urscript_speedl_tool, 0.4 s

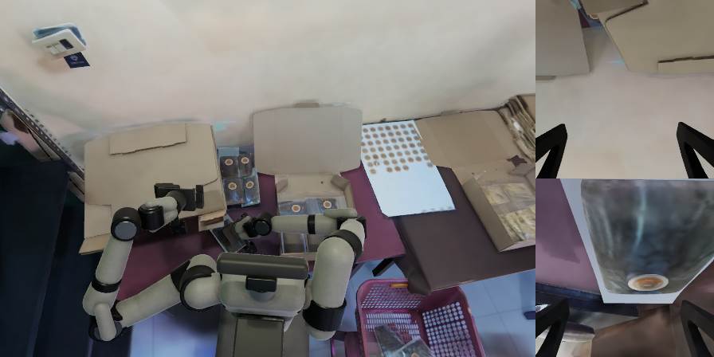R -133 1209 496, -35 84 42, -78 -1 -63, 89. L -237 848 479, 8 61 79, -100 4 7, 89. Camera 1263, 1 86 52, 100 -1 0

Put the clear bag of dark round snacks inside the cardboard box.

speedl(in_tool([0.002, 0.022, 0.003, 0.00, 0.01, 0.00]), a=5) # right
rq_move(1) # right
speedl(in_tool([0.000, 0.000, 0.000, 0.00, 0.00, 0.00]), a=5) # left
rq_move(1) # left
